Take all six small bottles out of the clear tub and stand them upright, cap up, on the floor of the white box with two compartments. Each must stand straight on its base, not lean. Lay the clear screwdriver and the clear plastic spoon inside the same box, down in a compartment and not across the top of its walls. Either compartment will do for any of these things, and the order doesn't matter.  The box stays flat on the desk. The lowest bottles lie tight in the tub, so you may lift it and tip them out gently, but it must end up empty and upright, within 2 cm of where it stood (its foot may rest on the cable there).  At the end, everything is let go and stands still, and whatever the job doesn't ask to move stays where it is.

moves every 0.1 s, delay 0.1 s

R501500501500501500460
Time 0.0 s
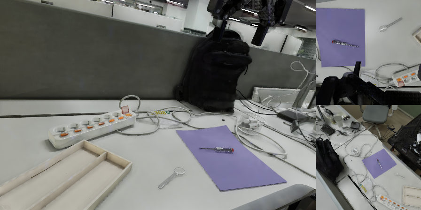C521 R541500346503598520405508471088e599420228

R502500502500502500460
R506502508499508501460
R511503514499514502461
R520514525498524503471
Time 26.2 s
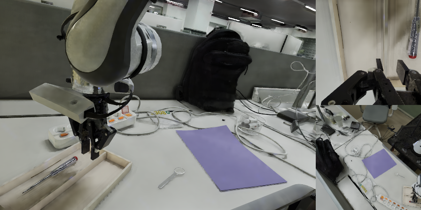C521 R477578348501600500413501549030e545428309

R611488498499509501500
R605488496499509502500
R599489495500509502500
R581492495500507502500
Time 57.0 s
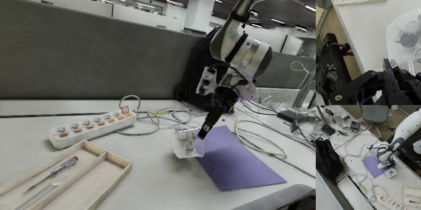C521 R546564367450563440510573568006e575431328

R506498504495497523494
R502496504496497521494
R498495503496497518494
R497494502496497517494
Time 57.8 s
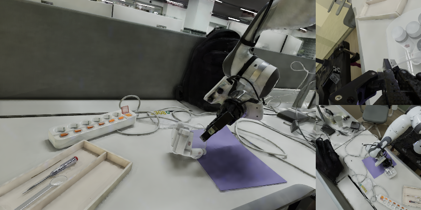C521 R548565368434539436485576563006e583444339

R495495499497498514494
R493496498497498513494
R490496497497498512494
R488495497497498511494
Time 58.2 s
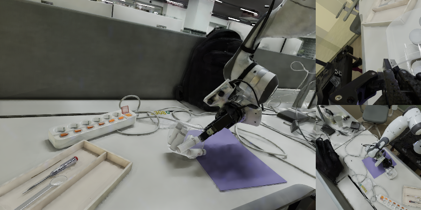C521 R546565368430531435477576561006e585448342

R486495496497498511494
R485495496498498510494
R485495496498499510494
R486496495498499510494
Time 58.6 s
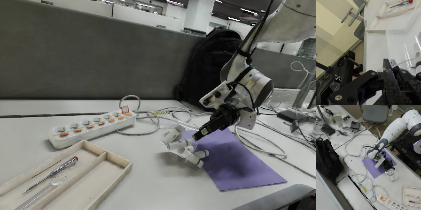C521 R542565367429525435471575560006e586451343

R487496495497499510494
R487496495497499509494
R487497495497499509494
R486498495498498509494
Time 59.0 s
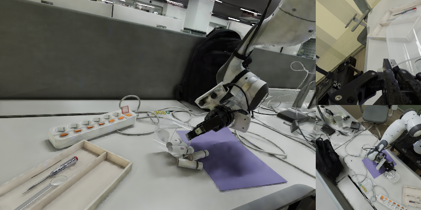C521 R536564366427518435466573559006e585453344

R486499495498498509494
R486500495498498509494
R486500495498499508494
R486500495498499508494
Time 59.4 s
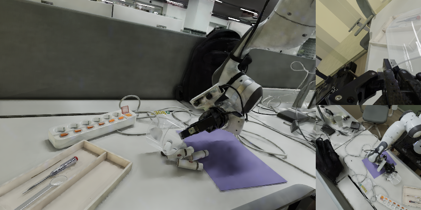C521 R531564365426513434461571558006e585455345

R485498494498499506494
R484497494498499505494
R483495493498498504494
R483495492499498503494
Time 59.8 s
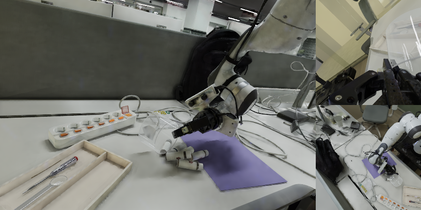C521 R525563364425509434458570557006e584456346

R485496492
R487498492
R491499492
R495500492
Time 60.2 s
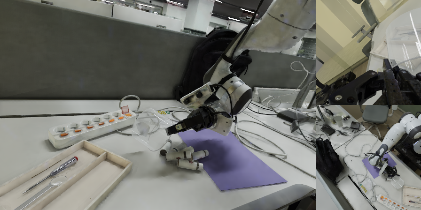C521 R521561364425506434455569557006e583457346

R498501493
R499502493
R500502494
R500502494
R500502493
R500502494
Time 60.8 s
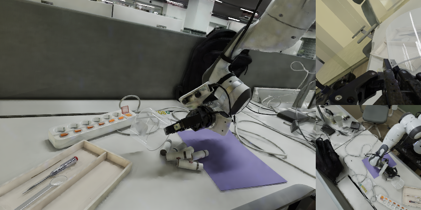C521 R520561364425506434455569557006e583457346

R500502495
R501501497
R502501499
R502500500
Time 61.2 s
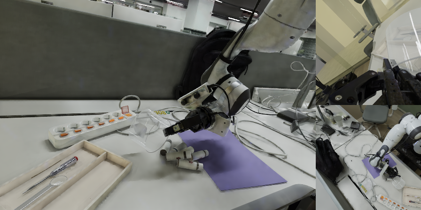C521 R519561362426506433455570556006e582457346

hold
hold
hold
hold
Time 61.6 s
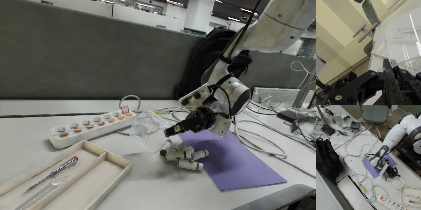C521 R520562362426506433455570556006e582456346

hold
hold
hold
hold
hold
